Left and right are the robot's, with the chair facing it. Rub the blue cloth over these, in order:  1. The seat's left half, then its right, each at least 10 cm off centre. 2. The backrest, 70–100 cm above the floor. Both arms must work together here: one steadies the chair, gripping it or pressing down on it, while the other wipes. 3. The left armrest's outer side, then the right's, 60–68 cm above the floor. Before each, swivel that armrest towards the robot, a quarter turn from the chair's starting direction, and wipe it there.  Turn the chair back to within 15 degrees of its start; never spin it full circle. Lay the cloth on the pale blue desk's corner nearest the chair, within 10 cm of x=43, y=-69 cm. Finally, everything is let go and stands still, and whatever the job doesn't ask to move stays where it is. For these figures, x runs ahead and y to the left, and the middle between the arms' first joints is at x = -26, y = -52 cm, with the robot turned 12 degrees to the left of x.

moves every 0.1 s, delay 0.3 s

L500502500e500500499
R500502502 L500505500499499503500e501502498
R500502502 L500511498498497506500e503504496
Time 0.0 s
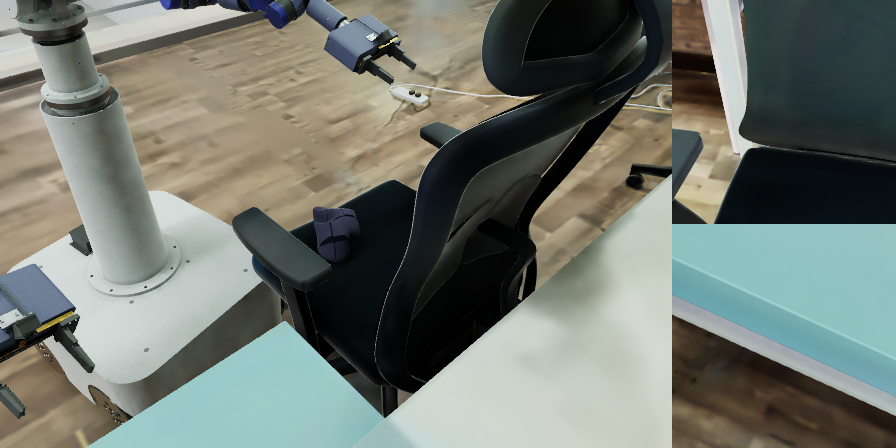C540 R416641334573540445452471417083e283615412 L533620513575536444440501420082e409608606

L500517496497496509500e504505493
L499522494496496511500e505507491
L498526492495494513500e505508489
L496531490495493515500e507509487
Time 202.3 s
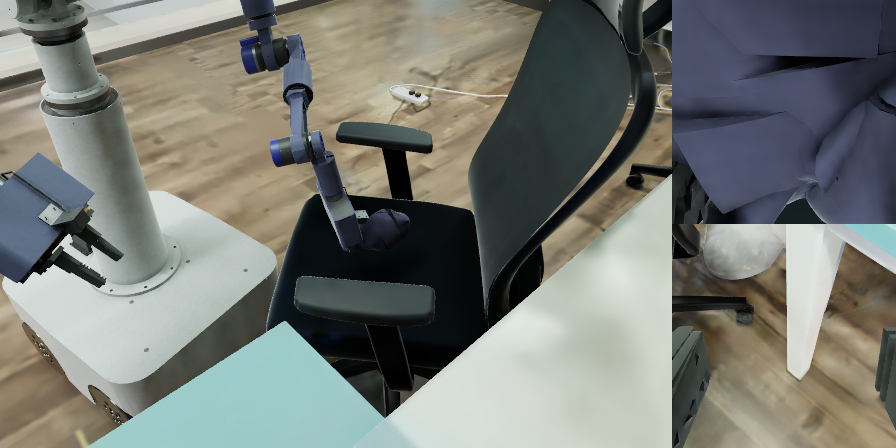C540 R424626369571570490486499401041e313552316 L507707473523597508530501405030e468624551

L500503500
L500504500
L500504500
L500503500
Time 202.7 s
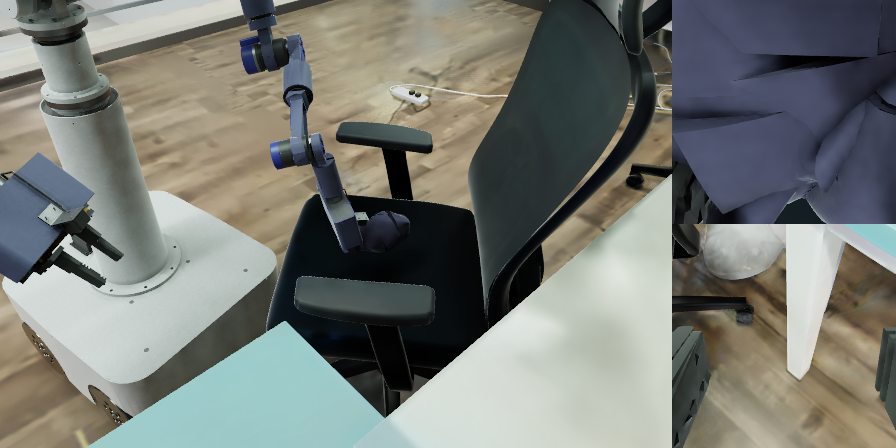C540 R424626369571570490486499401041e313552316 L507709473523597508530501405030e468624551

L500503500
L500503500
L500503500
L500504500
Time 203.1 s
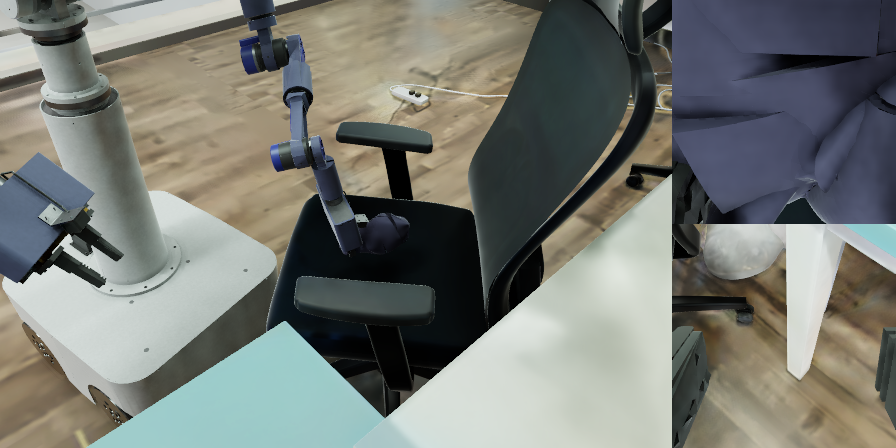C540 R424626369571570490486499401041e313552316 L507710473523597508530501405030e468624551

L500504500
L500503500
L500503499
L500503500
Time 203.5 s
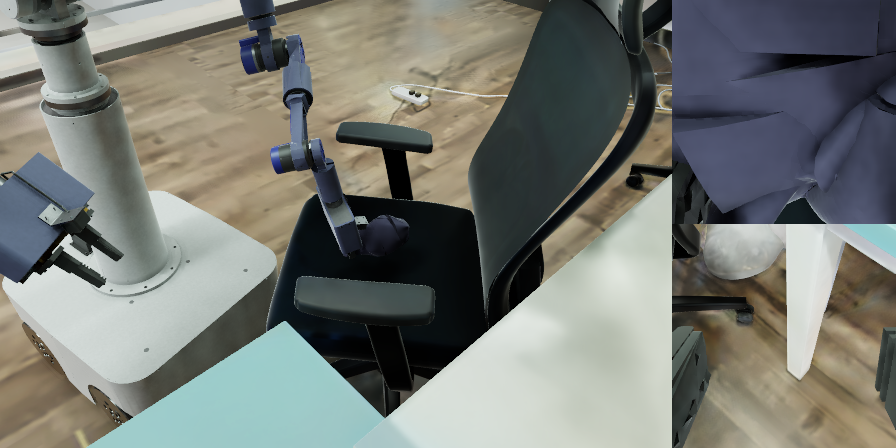C540 R424626369571570490486499401041e313552316 L507712473523597508530501405030e468624550

L500503500
L500504500
L500504500
L500503500
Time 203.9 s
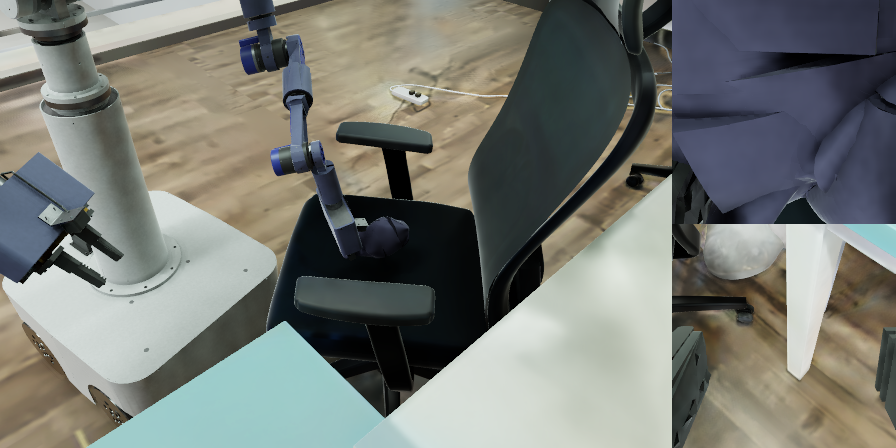C540 R424626369571570490486499401041e313552316 L507713473523597508530501405030e468624550

L500502500
L500503500
L500504500
L500503500
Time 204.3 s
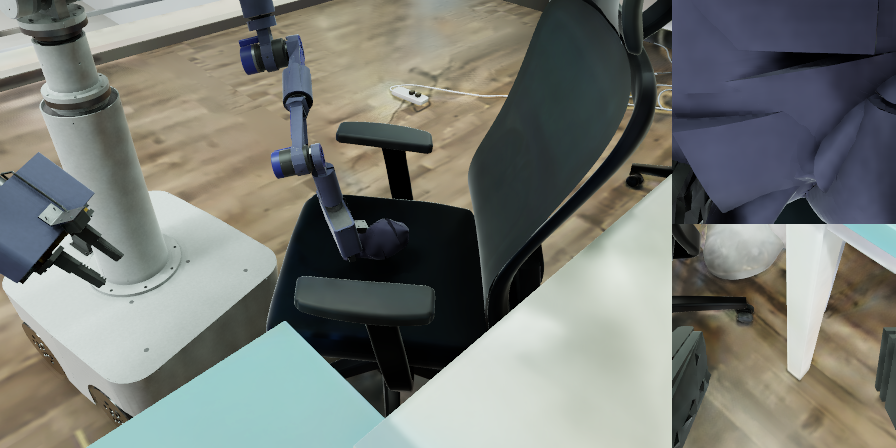C540 R424626369571570490486499401041e313552316 L507714473523597508530501405030e468624550

L500503500
L500504500
L500504500
L500502499
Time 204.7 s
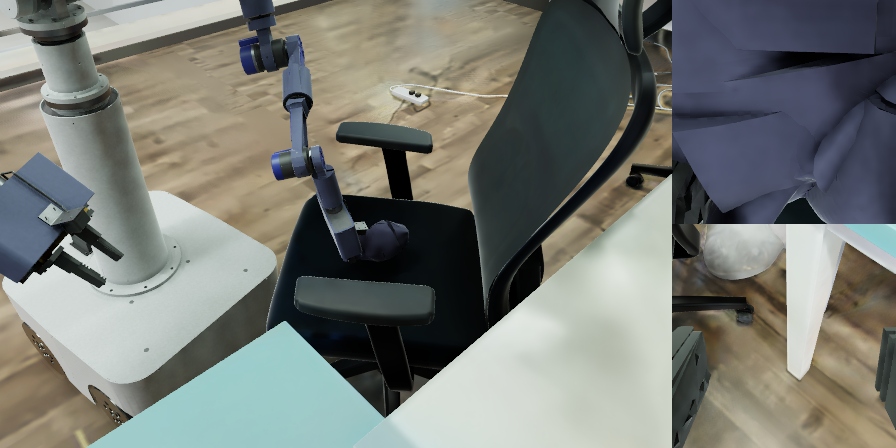C540 R424626369571570490486499401041e313552316 L507715473523597508530501405030e468624549

L500502500
L500503500
L500504500
L500503500
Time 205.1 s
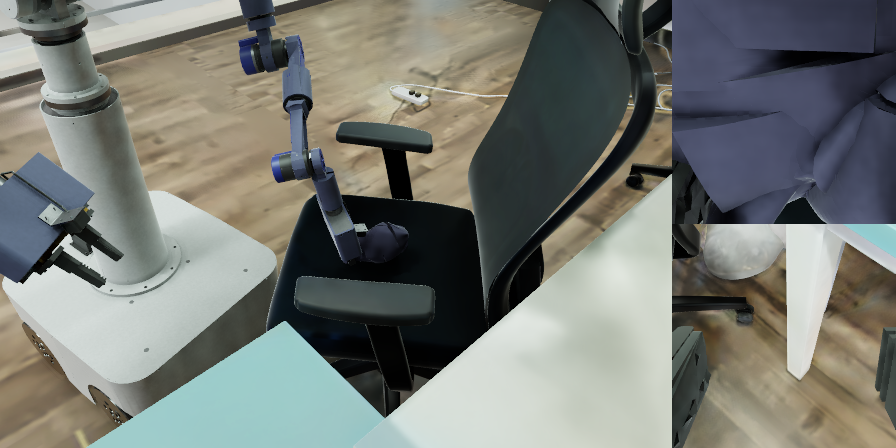C540 R424626369571570490486499401041e313552316 L507717473523597508530501405030e468624549

L500503500
L501502500
hold
hold
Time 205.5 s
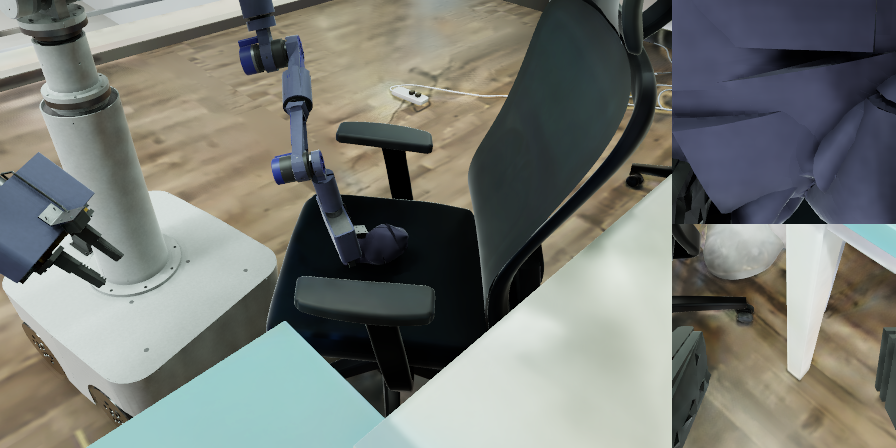C540 R424626369571570490486499401041e313552316 L507718473523597508530501405030e468624549

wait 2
L499503499
L499506500
L500504500500500500540
L500501500500500500540
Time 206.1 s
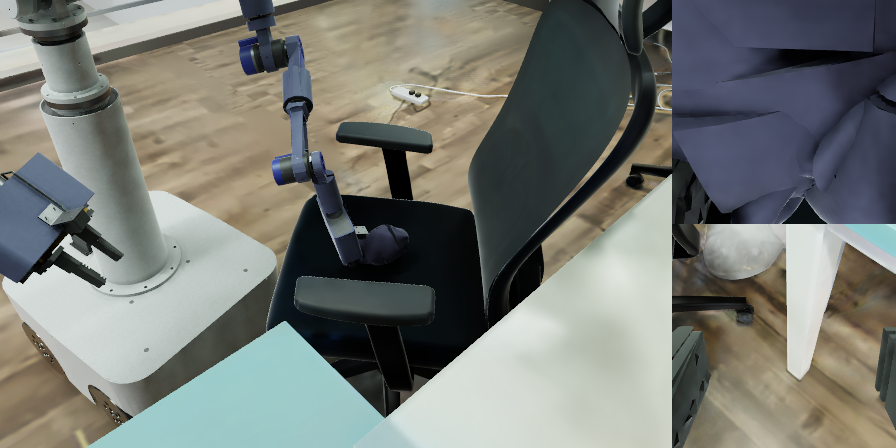C540 R424626369571570490486499401041e313552316 L507719473523597508530501405030e468624548

L500500500500500500533
L500500500500500500516
hold
hold
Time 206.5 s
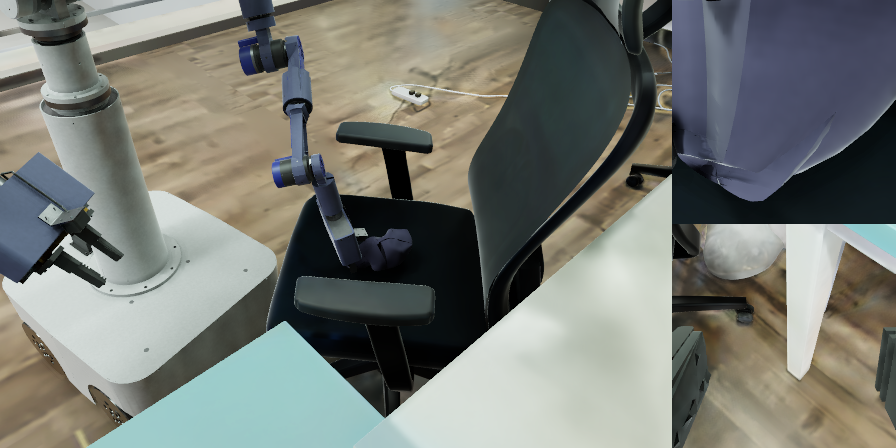C540 R424626369571570490486499401041e313552316 L507720473523597508530501405069e468624548

hold
hold
L496481498
L491461497
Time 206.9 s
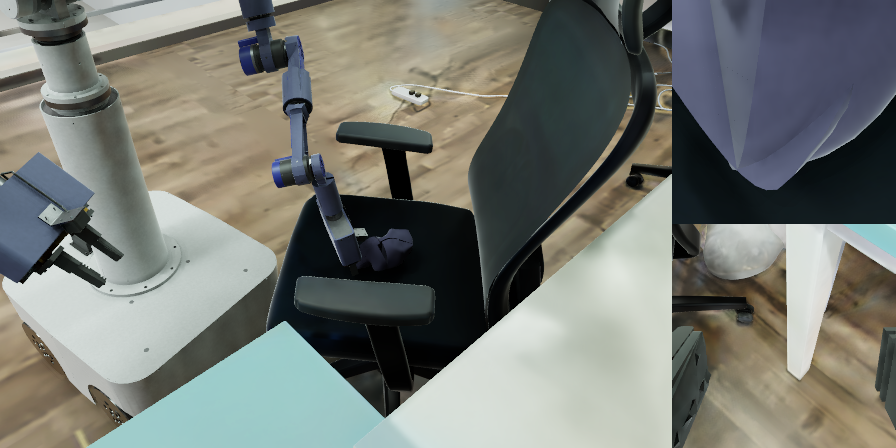C540 R424626369571570490486499401041e313552316 L507720473523597508530501405070e468624548

L494452499
L499447500
L505446502500500500460
L510447504500500500460
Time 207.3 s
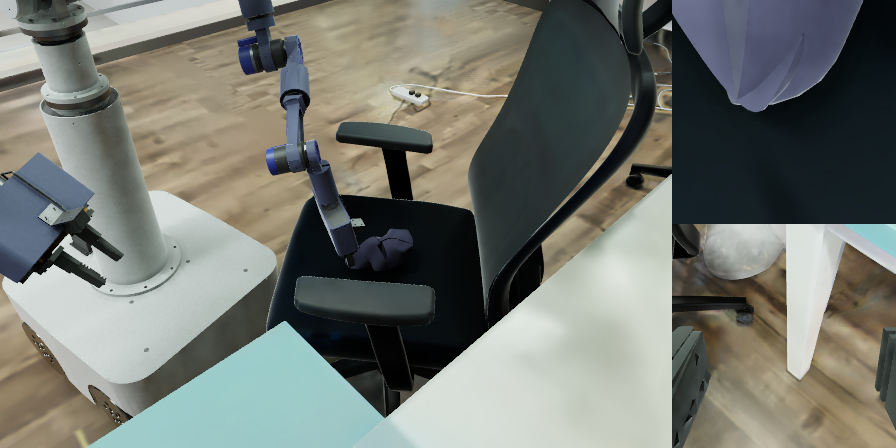C540 R424626369571570490486499401041e313552316 L504708471523597508530500405070e468624549

L507470502500499500460
L503493500500499500460
L500500500500500500474
L500500500500500500490
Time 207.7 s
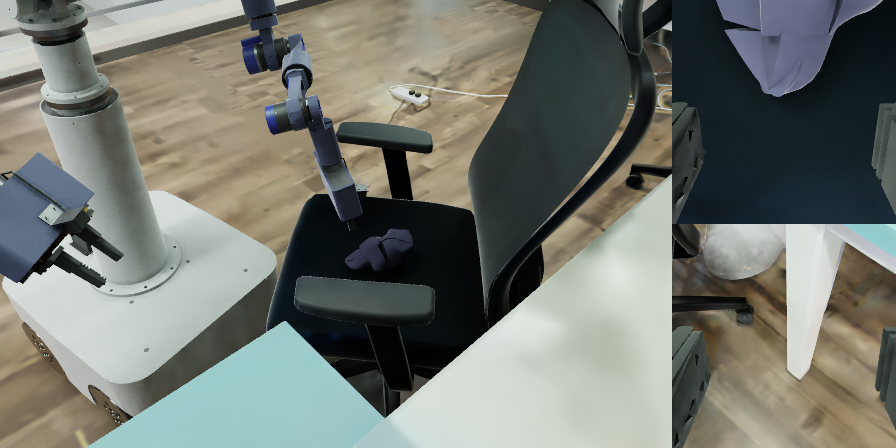C540 R424626369571570490486499401041e313552316 L507686472523597508530500405027e469624552

hold
hold
L502501500499501500500e500500502
L508501501498503500500e499501507
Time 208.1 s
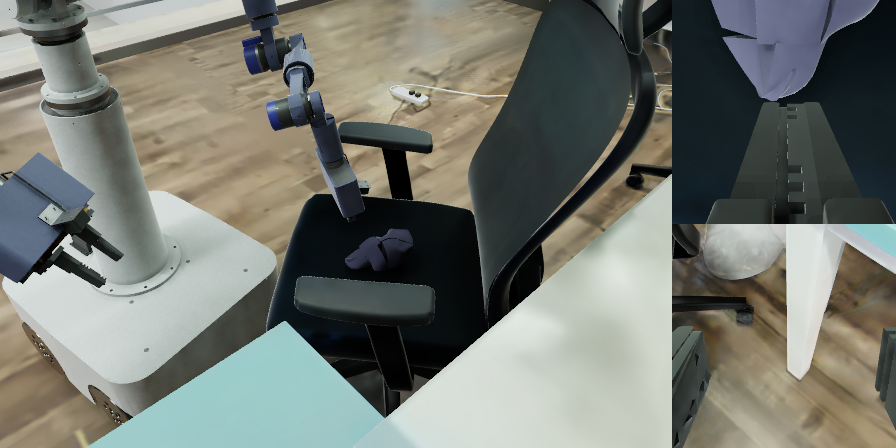C540 R424626369571570490486499401041e313552316 L507686472523597508530500405000e470624552

L515500502496505500500e498502512
L523499504493507498500e497503518
L532497507492509496500e496503524
L540494511492510495500e496503527
L547489516492511492500e495502530
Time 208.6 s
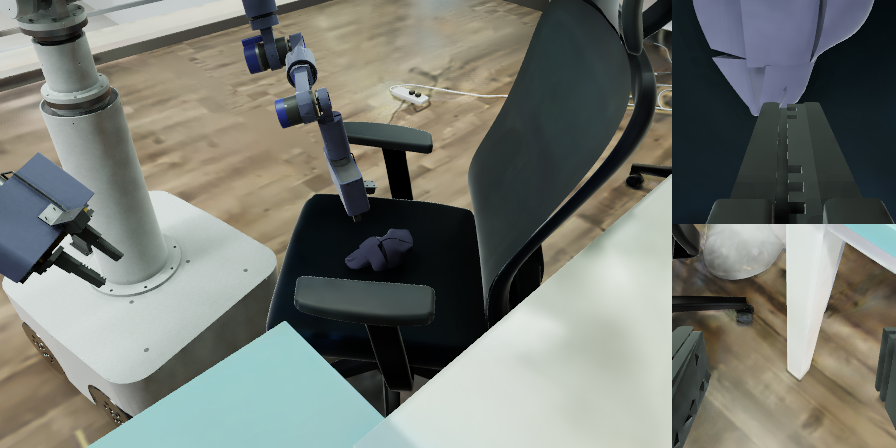C540 R424626369571570490486499401041e313552316 L512686472524597502524496403000e469624555

L553483522492512488500e493502534
L559477529493512485500e493500535
L561472536496512482500e492499535
L561467541499511480500e492498534
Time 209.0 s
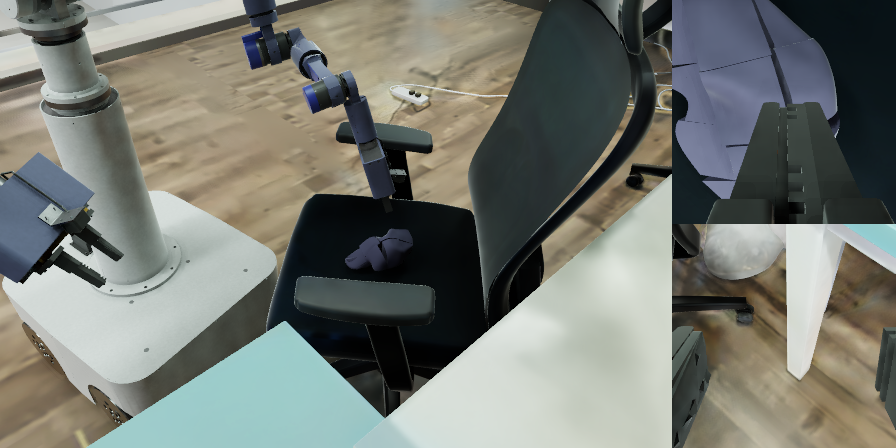C540 R424626369571570490486499401041e313552316 L533681479535592482502480402000e467626569

L558461545501510479500e493496533
L553458545502509479500e493496531
L547458544504508480500e493495528
L538460540505507482500e494495524
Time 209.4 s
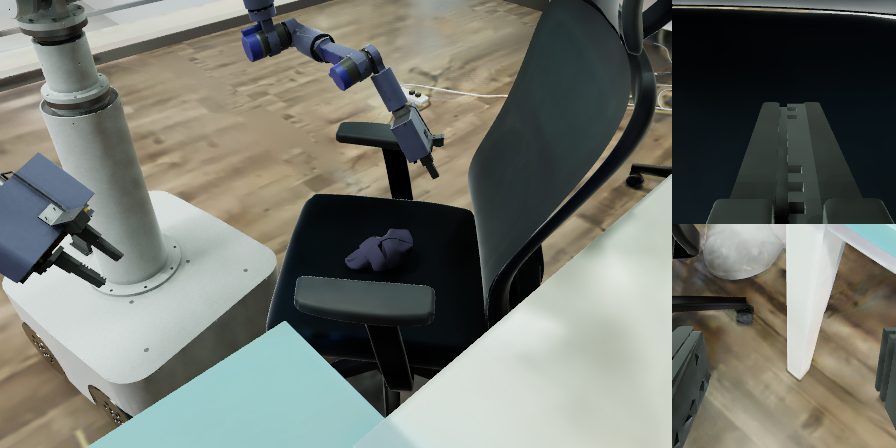C540 R424626369571570490486499401041e313552316 L557668493554580472481480404000e464625581

L529465534505505485500e494495519
L520474525504503488500e496496514
L511485515502502493500e497498509
L504495506e499499503
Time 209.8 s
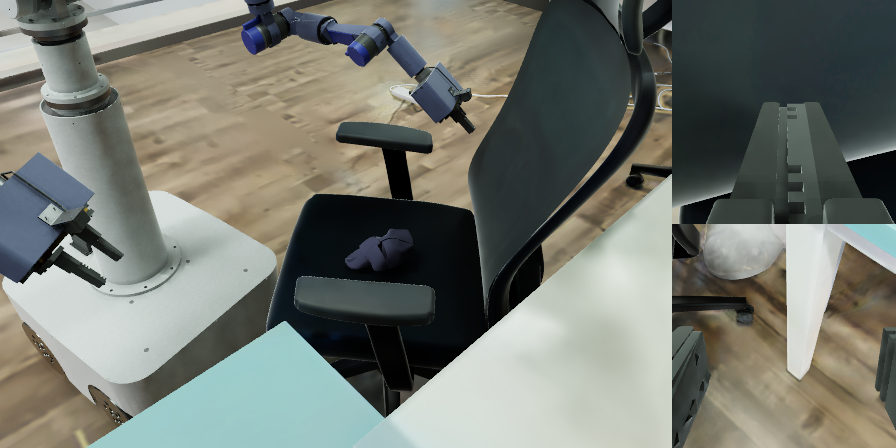C540 R424626369571570490486499401041e313552316 L575650511571563469465494407000e461623592

hold
hold
hold
hold
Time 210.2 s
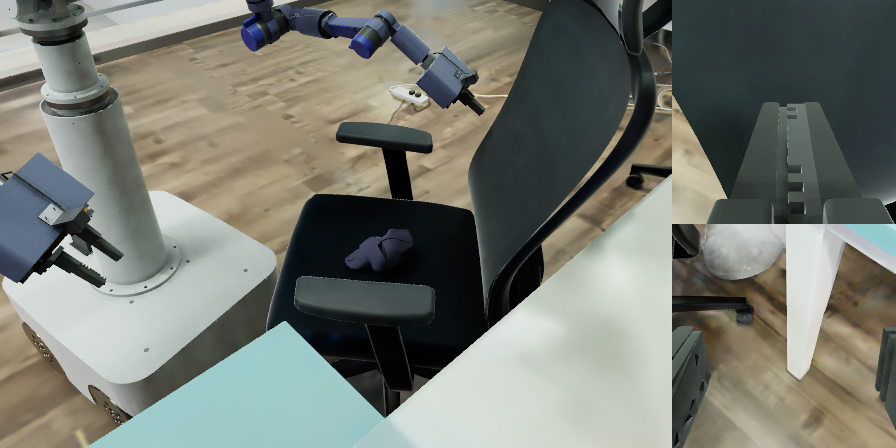C540 R424626369571570490486499401041e313552316 L580644517576558469462500407000e461622596

L506500499
L512500497
L514499496
L513499497
L513500497
L513500497
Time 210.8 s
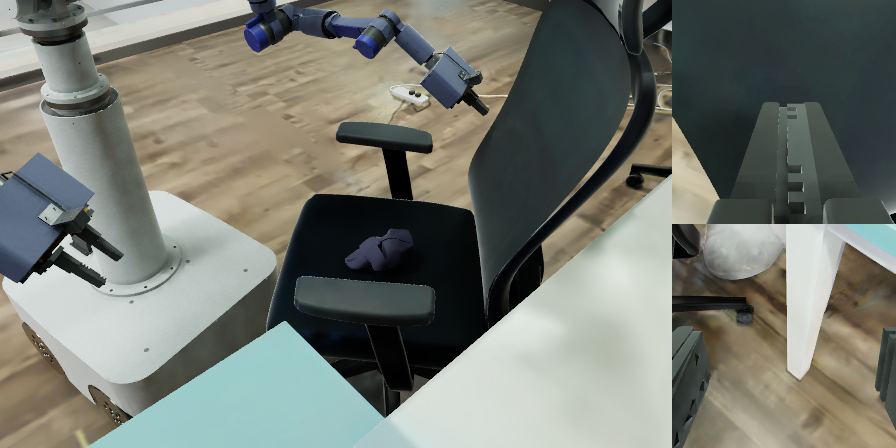C540 R424626369571570490486499401041e313552316 L583644516576558469462500407000e463622595

L510499493500502500500
L508499489500503500500
L508499488500503500500
L507499488500504500500
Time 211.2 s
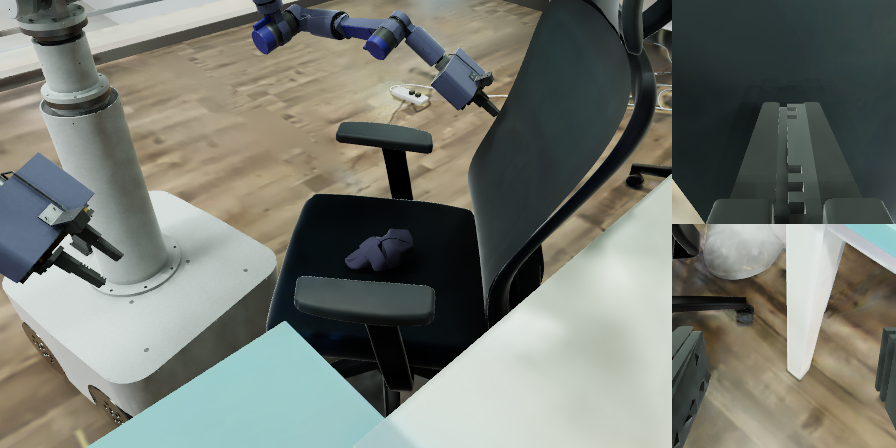C540 R424626369571570490486499401041e313552316 L588645515576558469462500408000e468622593

L507499488500504500500
L507499487500503500500
L507499487500503500500
L506499490500503499500
